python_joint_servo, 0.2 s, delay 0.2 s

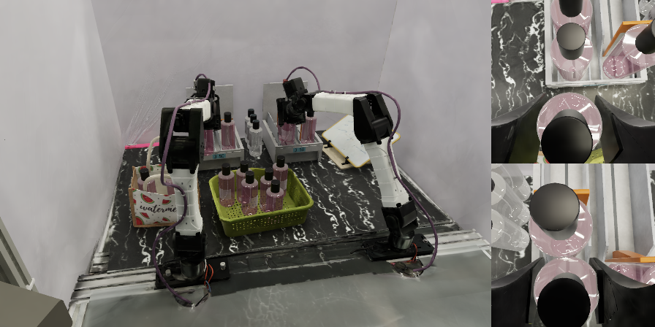R joints 25 124 109 -21 22 15, 558 -105 173, 85 -2 -53, -2 -100 1, 51. L joints -12 94 79 -18 -10 -5, 469 230 220, 85 0 -52, 0 -100 -1, 51. Camera -653 264 776, 83 -14 -54, -16 -99 0
right.servo_j([0.435, 2.161, 1.909, -0.359, 0.383, 0.256])
right.gripper.move(0.051)
left.servo_j([-0.213, 1.647, 1.384, -0.310, -0.178, -0.093])
left.gripper.move(0.051)

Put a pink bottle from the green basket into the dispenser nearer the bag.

right.servo_j([0.439, 2.169, 1.914, -0.369, 0.382, 0.259])
right.gripper.move(0.070)
left.gripper.move(0.009)
